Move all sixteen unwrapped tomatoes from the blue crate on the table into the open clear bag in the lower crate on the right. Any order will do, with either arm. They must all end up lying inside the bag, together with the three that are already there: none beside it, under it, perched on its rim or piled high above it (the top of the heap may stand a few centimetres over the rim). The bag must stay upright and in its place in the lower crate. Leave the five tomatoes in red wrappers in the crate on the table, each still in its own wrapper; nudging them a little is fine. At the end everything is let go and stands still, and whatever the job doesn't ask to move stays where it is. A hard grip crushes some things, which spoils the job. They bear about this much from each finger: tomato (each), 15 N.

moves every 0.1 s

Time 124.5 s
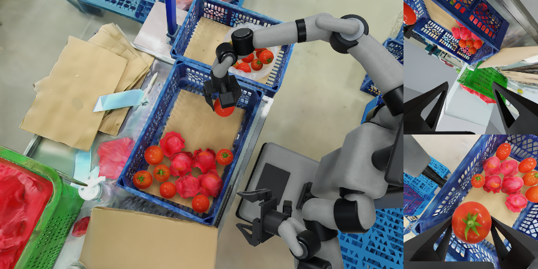C576 R521756336516585449403505478070e602694367 L527724252428563530499543410089e602752186

hold
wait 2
R500493508500501501500
R501486516
R506480534503504501500
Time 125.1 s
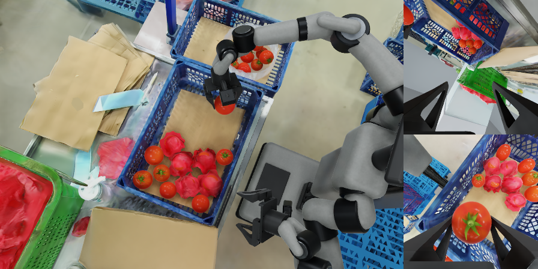C576 R522754339515585449403504478070e604693368 L527724252428563530499543410089e602752186

R509476548505507502500
R517483561508511504500
R523492568510514505500
R527507571512518505500
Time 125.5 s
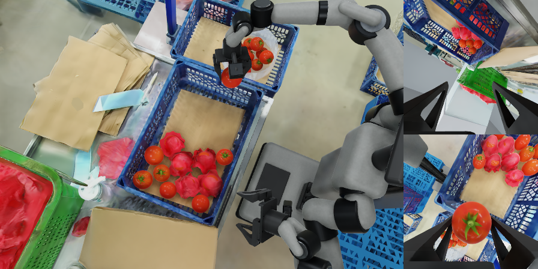C576 R529749362503590457400500494070e615688371 L527724252428563530499543410089e602752186

R526515567513519506500
R524523563513521507500
R523526561514523507500
R523532560514525506500
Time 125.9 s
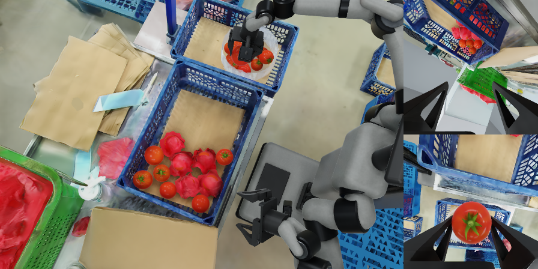C576 R538759387485596477403490523071e628686373 L527724252428563530499543410089e602752186

R522535558514525506500
R520538556513526506500
R521540555513526506500
R521543553512526504500
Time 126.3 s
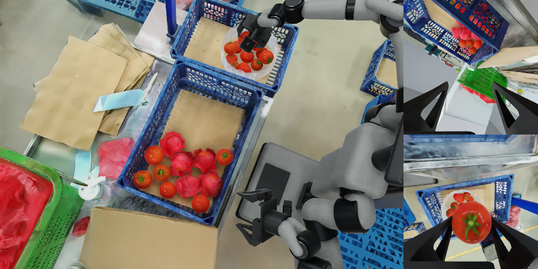C576 R545773410472596503419475552071e633688375 L527724252428563530499543410089e602752186

R521547551511525503500
R519551549509524502500
R518553550509523501500
R511558541507519500500
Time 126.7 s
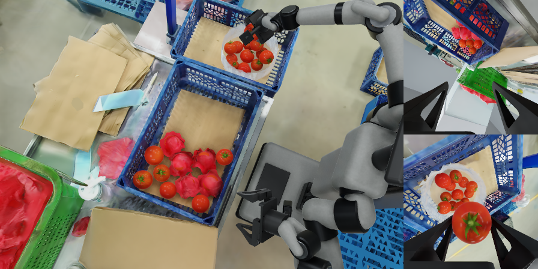C576 R553793431474593525441464572071e628698379 L527724252428563530499543410089e602752186

R502560533506515501500
R497559523504511500500
R497556517503508499500
R496548511501504499500
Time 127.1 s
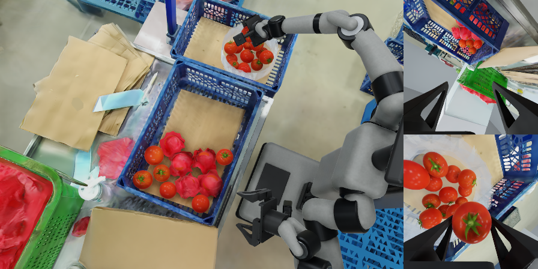C576 R553814441478592533452460578071e616714381 L527724252428563530499543410089e602752186

R494542508
R495533507
R496528504
R497522502
